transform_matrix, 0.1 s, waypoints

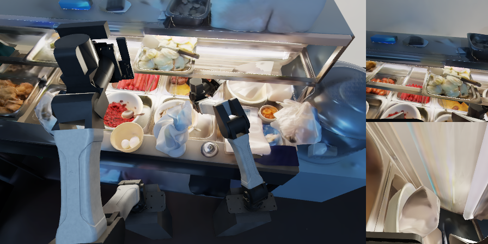R 569 -177 80, 73 -68 -5, -15 -23 96, 74. L 285 224 472, 98 -1 -21, 0 -100 2, 74. Camera -164 47 842, 55 -1 -83, -4 -100 -2
right matrix: 0.670 -0.149 0.728 0.569 0.693 -0.227 -0.684 -0.177 0.267 0.962 -0.049 0.080; gripper: 0.074
left matrix: 0.207 0.000 0.978 0.285 0.024 -1.000 -0.005 0.224 0.978 0.024 -0.207 0.472; gripper: 0.074

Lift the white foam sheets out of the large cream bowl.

right matrix: 0.719 -0.044 0.694 0.575 0.684 -0.130 -0.717 -0.175 0.122 0.991 -0.063 0.073
left matrix: 0.219 0.000 0.976 0.285 0.024 -1.000 -0.006 0.224 0.975 0.025 -0.219 0.473
